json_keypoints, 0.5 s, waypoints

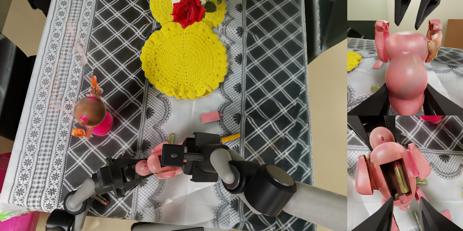R 445 29 159, 23 48 -85, 97 -18 16, 32. L 432 117 89, 19 -98 6, -98 -20 -1, 36. Base. Camera 359 96 804, 28 -8 -96, -11 -99 5
{"right": {"points": [417.7, -28.6, 260.9, 419.5, 33.1, 154.7, 470.0, 24.0, 163.0]}, "left": {"points": [408.8, 234.5, 81.6, 404.7, 111.5, 88.5, 459.6, 122.5, 89.0]}, "base": [0.0, 0.0, 0.000]}

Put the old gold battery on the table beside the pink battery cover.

{"right": {"points": [417.0, -23.5, 256.1, 418.8, 38.8, 150.5, 468.6, 30.0, 158.5]}, "left": {"points": [407.2, 235.1, 80.3, 420.6, 115.7, 86.9, 440.2, 119.5, 87.0]}, "base": [-0.2, 0.2, 0.000]}
